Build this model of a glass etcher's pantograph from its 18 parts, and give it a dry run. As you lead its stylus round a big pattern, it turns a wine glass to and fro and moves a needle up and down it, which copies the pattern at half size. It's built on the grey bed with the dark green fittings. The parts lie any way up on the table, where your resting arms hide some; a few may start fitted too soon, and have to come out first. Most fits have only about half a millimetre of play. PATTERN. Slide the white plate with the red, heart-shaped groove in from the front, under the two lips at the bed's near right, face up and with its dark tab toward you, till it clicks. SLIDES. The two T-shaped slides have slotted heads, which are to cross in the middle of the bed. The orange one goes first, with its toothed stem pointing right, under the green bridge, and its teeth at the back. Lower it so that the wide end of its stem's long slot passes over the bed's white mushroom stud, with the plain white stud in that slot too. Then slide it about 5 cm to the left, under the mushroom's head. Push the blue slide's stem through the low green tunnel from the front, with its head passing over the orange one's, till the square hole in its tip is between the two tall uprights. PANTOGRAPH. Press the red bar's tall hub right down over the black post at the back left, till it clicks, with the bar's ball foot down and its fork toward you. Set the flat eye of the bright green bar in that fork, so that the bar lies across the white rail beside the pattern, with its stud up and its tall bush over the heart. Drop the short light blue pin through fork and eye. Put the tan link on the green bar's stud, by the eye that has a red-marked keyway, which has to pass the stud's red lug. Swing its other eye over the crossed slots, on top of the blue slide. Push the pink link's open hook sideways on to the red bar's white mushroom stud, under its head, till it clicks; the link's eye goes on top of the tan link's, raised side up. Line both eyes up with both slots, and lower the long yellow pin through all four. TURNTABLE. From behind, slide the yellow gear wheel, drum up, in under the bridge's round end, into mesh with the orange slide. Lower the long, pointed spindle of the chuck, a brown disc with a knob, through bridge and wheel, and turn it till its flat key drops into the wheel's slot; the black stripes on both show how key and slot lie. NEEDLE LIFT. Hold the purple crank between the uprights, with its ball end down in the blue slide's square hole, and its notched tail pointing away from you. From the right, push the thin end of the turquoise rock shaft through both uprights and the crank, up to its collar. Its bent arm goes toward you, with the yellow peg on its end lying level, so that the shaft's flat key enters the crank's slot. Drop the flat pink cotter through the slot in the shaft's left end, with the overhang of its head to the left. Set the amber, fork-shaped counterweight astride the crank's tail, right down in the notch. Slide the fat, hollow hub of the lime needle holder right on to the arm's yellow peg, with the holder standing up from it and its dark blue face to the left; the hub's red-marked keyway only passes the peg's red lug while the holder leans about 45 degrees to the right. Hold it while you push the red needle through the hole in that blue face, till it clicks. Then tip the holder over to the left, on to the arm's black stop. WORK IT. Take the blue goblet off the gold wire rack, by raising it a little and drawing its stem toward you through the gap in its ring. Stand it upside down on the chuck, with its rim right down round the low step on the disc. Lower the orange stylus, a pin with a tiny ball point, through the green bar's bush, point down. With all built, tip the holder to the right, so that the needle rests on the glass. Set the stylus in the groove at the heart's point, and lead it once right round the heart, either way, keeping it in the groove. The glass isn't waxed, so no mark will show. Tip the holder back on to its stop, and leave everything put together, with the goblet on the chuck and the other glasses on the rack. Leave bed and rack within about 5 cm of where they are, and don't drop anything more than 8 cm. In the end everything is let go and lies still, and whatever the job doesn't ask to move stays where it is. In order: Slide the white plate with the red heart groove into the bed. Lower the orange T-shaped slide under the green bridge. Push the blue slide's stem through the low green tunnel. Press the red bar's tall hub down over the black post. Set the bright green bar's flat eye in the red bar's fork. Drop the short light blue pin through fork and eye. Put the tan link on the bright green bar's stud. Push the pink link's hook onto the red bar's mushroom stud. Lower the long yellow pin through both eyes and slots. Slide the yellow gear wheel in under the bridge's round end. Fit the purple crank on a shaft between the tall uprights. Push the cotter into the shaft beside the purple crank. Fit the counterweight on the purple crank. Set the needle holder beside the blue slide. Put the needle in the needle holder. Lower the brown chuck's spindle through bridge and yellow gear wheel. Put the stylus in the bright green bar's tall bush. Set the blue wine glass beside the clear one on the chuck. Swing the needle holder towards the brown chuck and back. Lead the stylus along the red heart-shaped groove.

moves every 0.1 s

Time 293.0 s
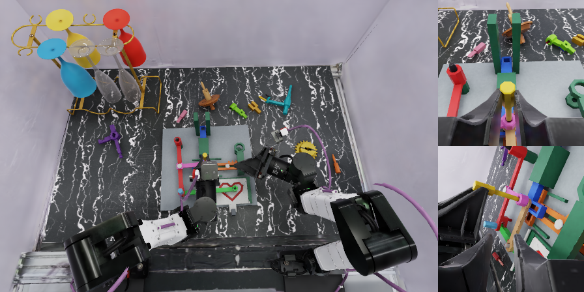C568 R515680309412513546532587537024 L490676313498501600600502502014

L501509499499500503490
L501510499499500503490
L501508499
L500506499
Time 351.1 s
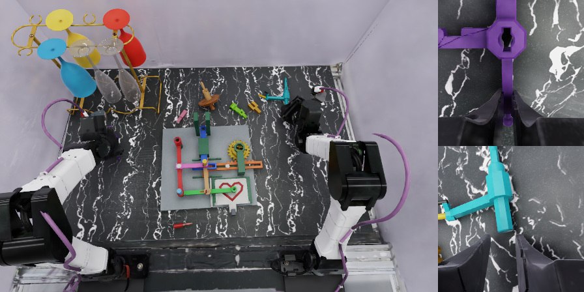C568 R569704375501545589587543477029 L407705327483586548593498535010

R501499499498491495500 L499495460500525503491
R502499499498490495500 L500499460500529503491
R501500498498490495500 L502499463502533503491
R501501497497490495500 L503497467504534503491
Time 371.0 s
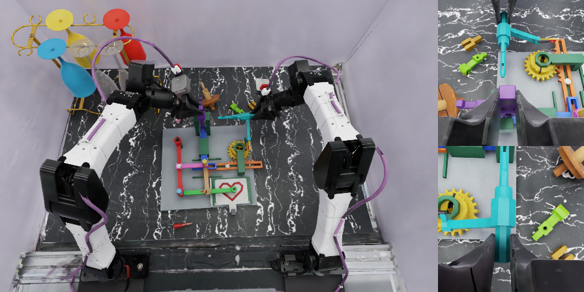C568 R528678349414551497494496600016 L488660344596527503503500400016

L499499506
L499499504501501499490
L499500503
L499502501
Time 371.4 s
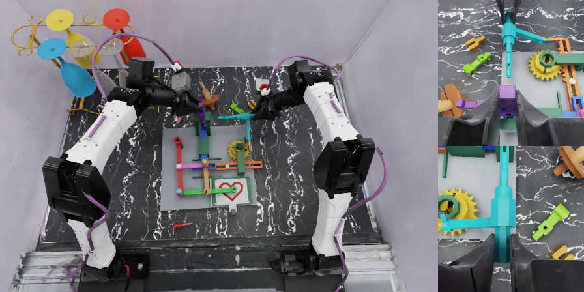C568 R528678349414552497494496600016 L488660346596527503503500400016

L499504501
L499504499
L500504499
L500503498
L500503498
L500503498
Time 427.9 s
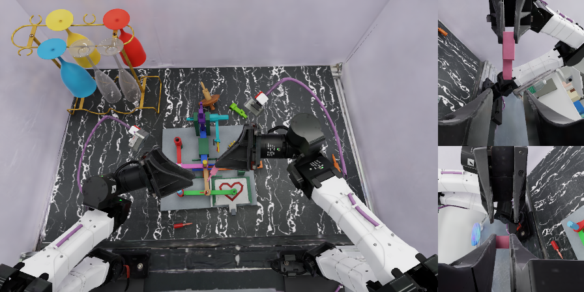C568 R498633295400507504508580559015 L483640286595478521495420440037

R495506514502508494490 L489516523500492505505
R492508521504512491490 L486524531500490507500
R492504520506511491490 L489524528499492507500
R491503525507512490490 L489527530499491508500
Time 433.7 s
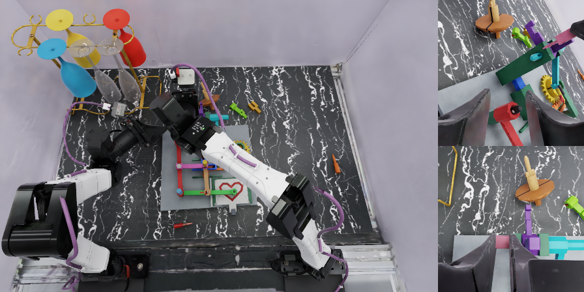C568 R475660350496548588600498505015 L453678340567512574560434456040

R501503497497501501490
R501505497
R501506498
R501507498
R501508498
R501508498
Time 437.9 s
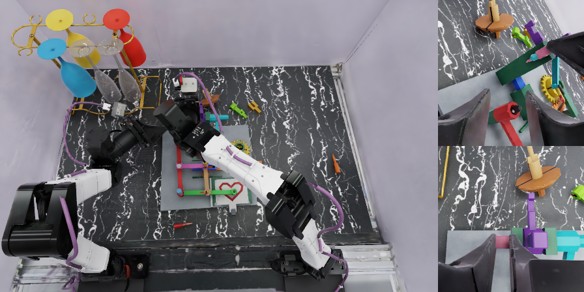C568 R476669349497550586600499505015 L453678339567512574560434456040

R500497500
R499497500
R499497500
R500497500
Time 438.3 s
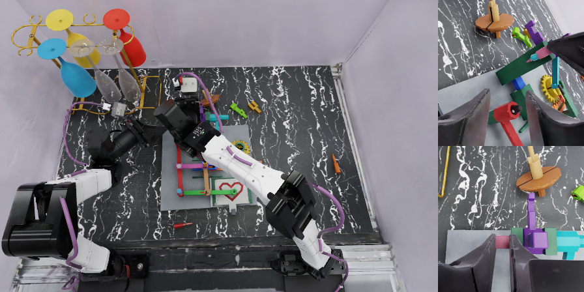C568 R476669349496550586600499505015 L453678339567512574560434456040

R500497500
R500498501
hold
hold
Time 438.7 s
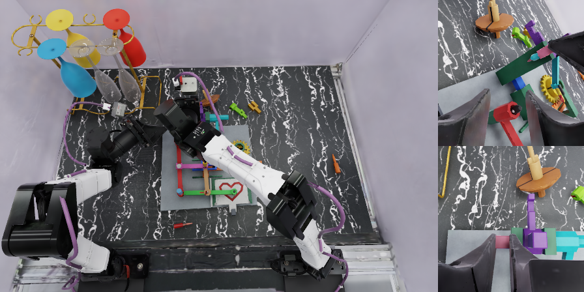C568 R476669349496550586600499506015 L453678339567512574560434456040

hold
R500499500501500500514
R500499500501500500514
R500497497501500500512
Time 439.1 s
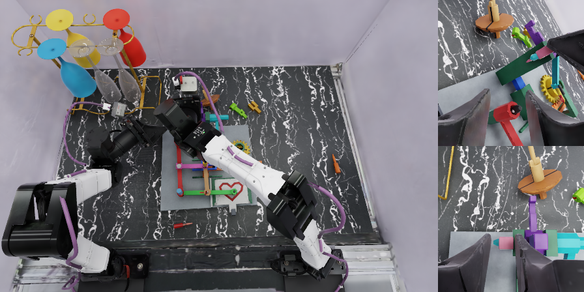C568 R475668350495549587600500506028 L453678339567512574560434456040

R502496494
R504493490500499499500
R503489486
R502489484500498499500
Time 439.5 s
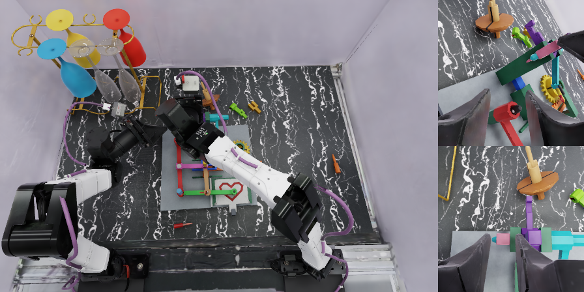C568 R476664348494548588600502506029 L453678339567512574560434456040

R499489485
R500498487
R501506492498499497500
R502512494497500496500
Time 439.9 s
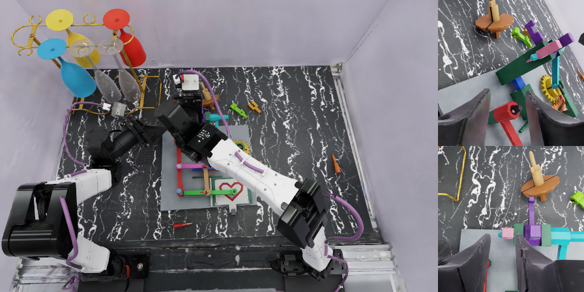C568 R476659346492546588600504508029 L453678339567512574560434456040

R502513495497500496500
R501510496498500497500
R501510496498500497500
R501510496498500497500
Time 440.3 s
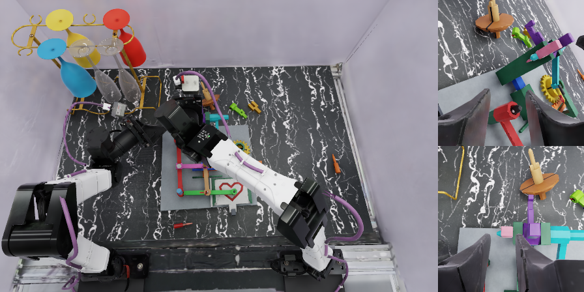C568 R476660346492547588600503508029 L453678339567512574560434456040

R501509496498500497500
R501507498
R502506499
R502505500
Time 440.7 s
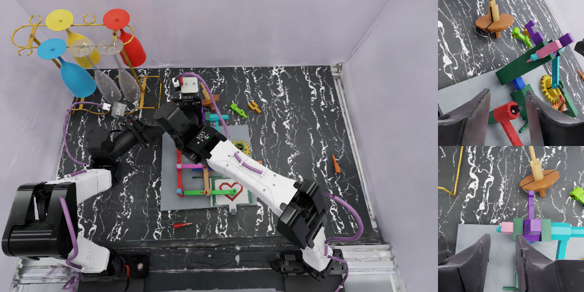C568 R476661345492548587600502508029 L453678339567512574560434456040

R502504501
R501504501
R501503501
R501503501
R501503501
R501503501
R501503501
R501502501
R501502501
R500502501
R500502501
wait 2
R500502501
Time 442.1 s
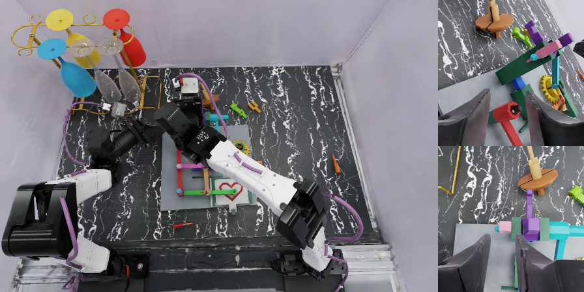C568 R476662344493548587600501508029 L453678339567512574560434456040

hold
hold
hold
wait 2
R503497496500498500506
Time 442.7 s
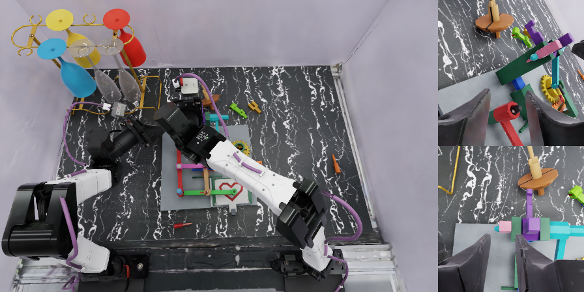C568 R476662344493548587600501508029 L453678339567512574560434456040

R506495491500495500506
R518493485501490500500
R528482482503485502500
R533470488505484506500
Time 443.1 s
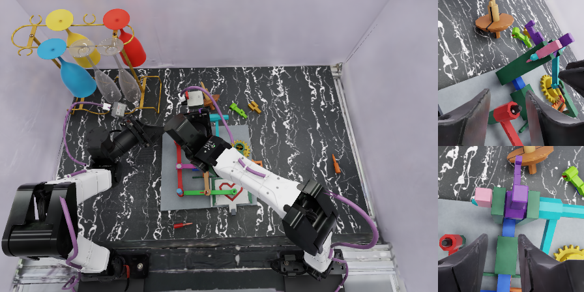C568 R484672338492555583599493515034 L453678339567512574560434456040

R533463501508484509500
R530469509508485510500
R529485510506485507500
R527494509505485505500
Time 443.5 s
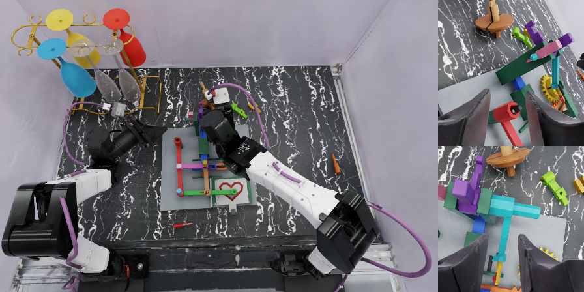C568 R499670340483552583597496522034 L453678339567512574560434456040

R525495510505486505500
R525492512506486506500
R524489514508486506500
R525488515508486506500
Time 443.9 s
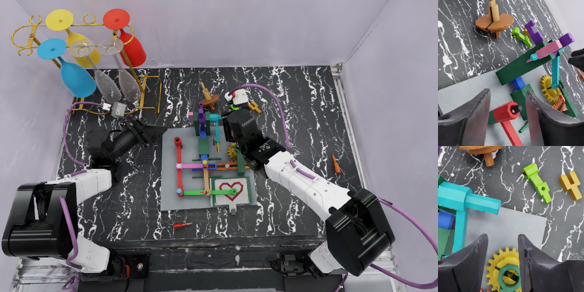C568 R512677343479554581596496528034 L453678339567512574560434456040

R524489516508486506500
R523490517508486506500
R522491517508486506500
R522493518509485505500
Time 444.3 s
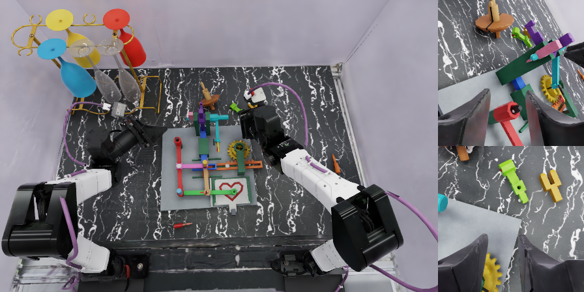C568 R525682348473554580594497533034 L453678339567512574560434456040

R521495520508485504500
R521500521508485503500
R519506522507484503500
R518512522506483502500
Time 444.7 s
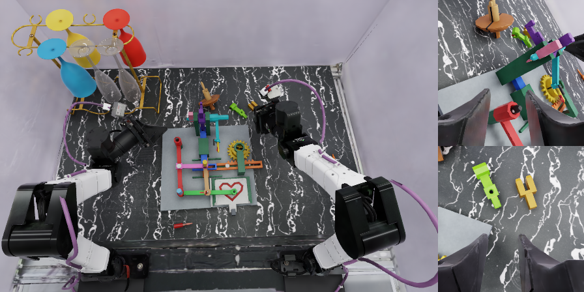C568 R536686354468551580592498539034 L453678339567512574560434456040

R514510520505484502500
R509507521506483502500
R502499523507483502500
R498492527509483503500
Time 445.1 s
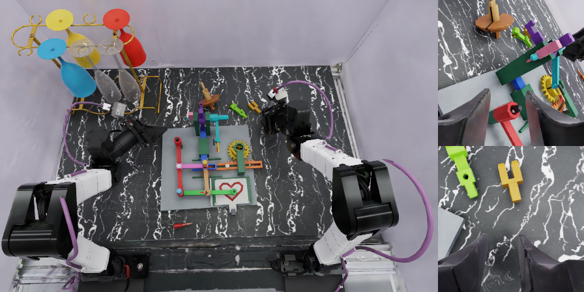C568 R543695358461554575589499546034 L453678339567512574560434456040

R495484523510486503500
R492483521509487503500
R489484519509487503500
R488485520508488503500
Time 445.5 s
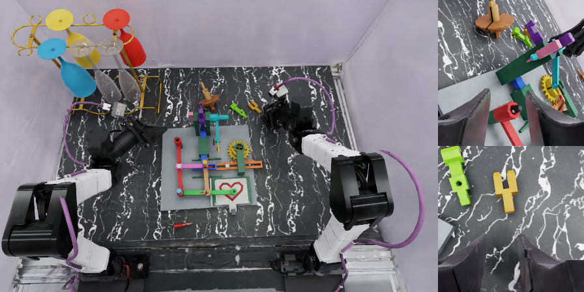C568 R544697363456552573585498553034 L453678339567512574560434456040

R491487518507489502500
R492487515507490502500
R492486515507490502500
R491486514506490502500
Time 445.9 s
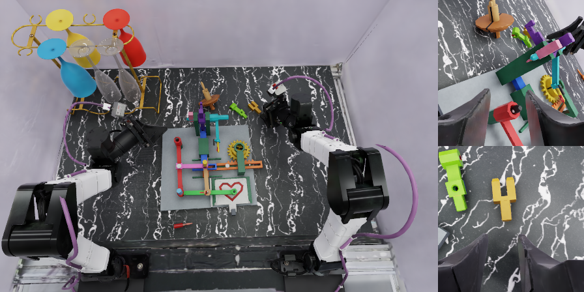C568 R543698365452551572582497557034 L453678339567512574560434456040

R490487515506490503500
R490486512505491503500
R492486509504493503500
R493486506504494502500
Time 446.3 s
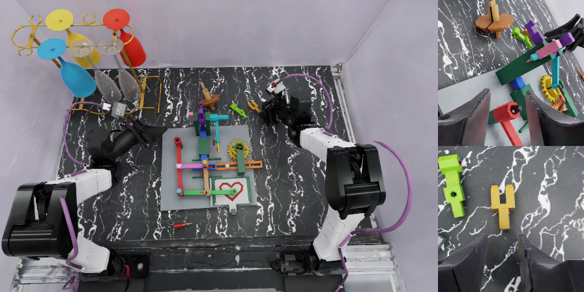C568 R542698368450550571581497559034 L453678339567512574560434456040

R493485505504494502500
R493486505504494502500
R493486505504494502500
R494487504503495502500
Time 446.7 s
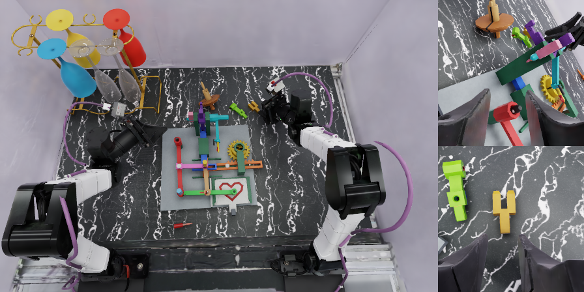C568 R541696369448548571579496561034 L453678339567512574560434456040

R496491502502497502500
R498496500
hold
hold
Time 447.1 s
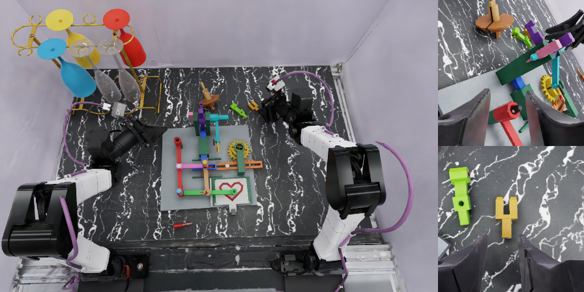C568 R540695369445546570577496563034 L453678339567512574560434456040

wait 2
R502507501498501499500
R503513501497500499500
R503518503496500499500
R502521503495500499500
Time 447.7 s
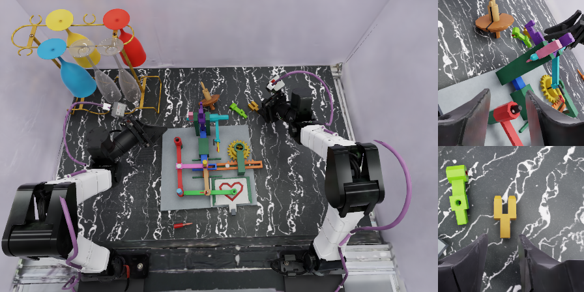C568 R541697370445547569577497563034 L453678339567512574560434456040

R499521504496500499500
R496518505497499499500
R495513505
R494511505
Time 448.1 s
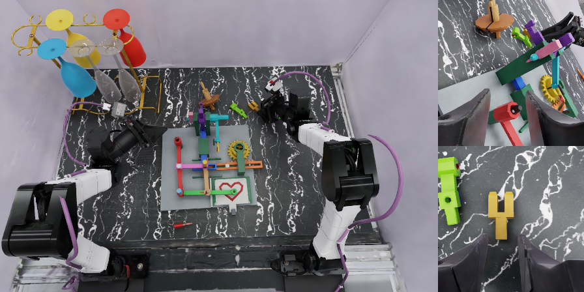C568 R541702371446550568577499563034 L453678339567512574560434456040

R494510504
R494510505499499499500
R495509505
R494510504
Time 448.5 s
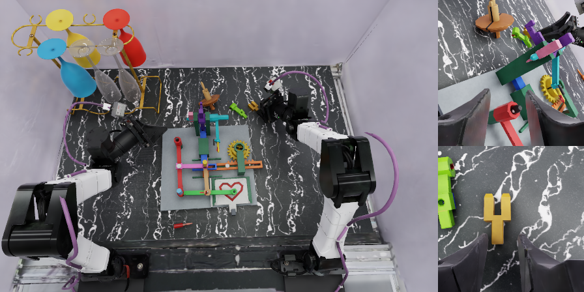C568 R541703373446550567577499563034 L453678339567512574560434456040

R493510503499498499500
R493510502
R493507502
R493505499
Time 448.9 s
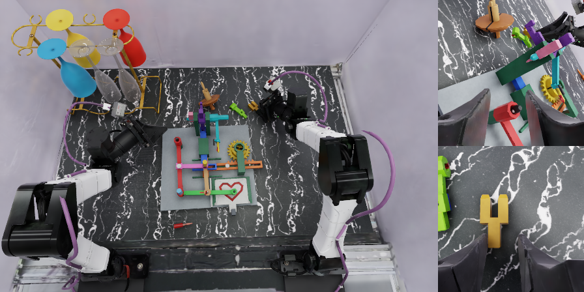C568 R541705374446550567577499563034 L453678339567512574560434456040

R493504499
R493504499
R493504499
R494504498
R496503498
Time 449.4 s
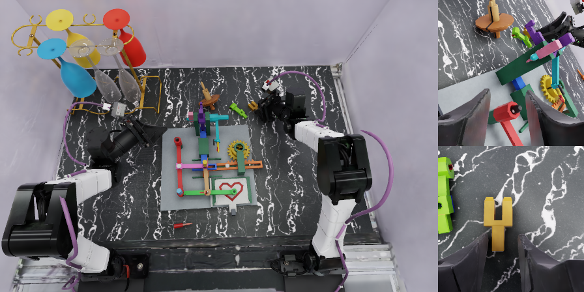C568 R539706374445551566576499564034 L453678339567512574560434456040

R499502499
hold
hold
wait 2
R501500500500501500466
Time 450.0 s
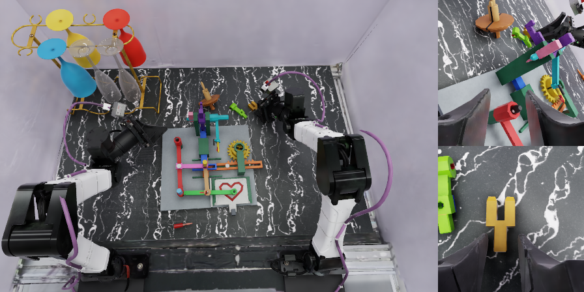C568 R539706373445551566576499565029 L453678339567512574560434456040

R501500500500501500466
R501500500500501500477
R501500500500501500488
R501500500500501500488
R501500500500501500488
R501493500
R501485500
R503480499499499497490
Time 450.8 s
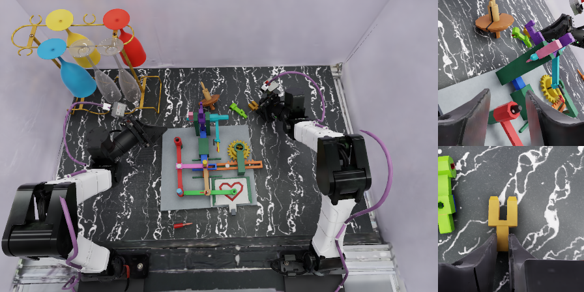C568 R539706373445551566576499565013 L453678339567512574560434456040

R505475497498497493490
R509473495497493486490
R512470493496490481490
R515468492497488477490
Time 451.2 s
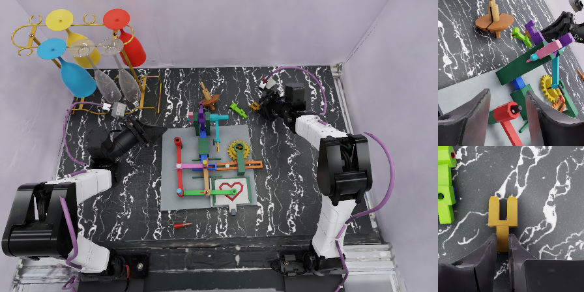C568 R541705372447561559572495569013 L453678339567512574560434456040

R516467491497486475490
R517468488497485475490
R518469486496485474490
R519472483496484474490
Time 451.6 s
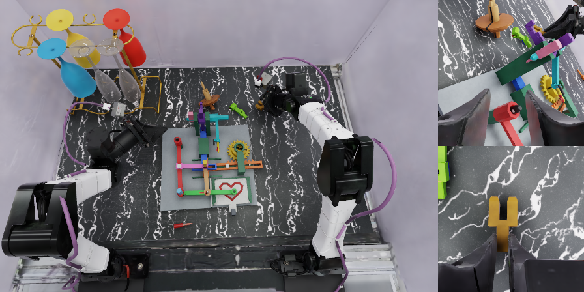C568 R545699371455574550560483578013 L453678339567512574560434456040

R520475481495484474490
R522479479494484473490
R523481479493485473490
R525484479493485473490
